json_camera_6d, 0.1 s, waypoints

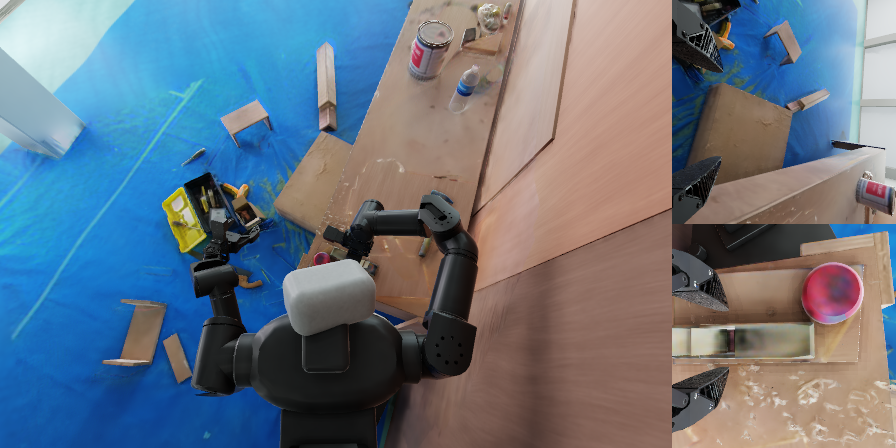R 77 149 1275, 0 38 93, 43 -84 34, 65. L -350 -10 1245, 23 -53 81, 96 24 -12, 92. Camera 1294, 0 -37 -93
{"right": {"position": [0.077, 0.149, 1.275], "rotation": [-0.904, -0.395, 0.163, 0.427, -0.839, 0.338], "gripper": 0.065}, "left": {"position": [-0.350, -0.010, 1.245], "rotation": [0.131, -0.812, -0.568, 0.964, 0.239, -0.120], "gripper": 0.092}}

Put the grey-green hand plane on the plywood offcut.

{"right": {"position": [0.075, 0.120, 1.214], "rotation": [-0.905, -0.396, 0.154, 0.425, -0.841, 0.334], "gripper": 0.064}, "left": {"position": [-0.350, -0.010, 1.245], "rotation": [0.131, -0.812, -0.568, 0.964, 0.239, -0.120], "gripper": 0.092}}
